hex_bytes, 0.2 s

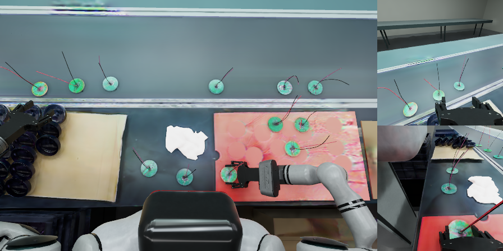R 173 838 3, -69 72 0, 1 1 100, 55. L -419 670 188, 32 57 76, 92 -1 -38, 64. Camera 863, 3 98 21, 100 -3 0

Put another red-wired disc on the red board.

7F08068117F47FF7F1000800800800800800800000
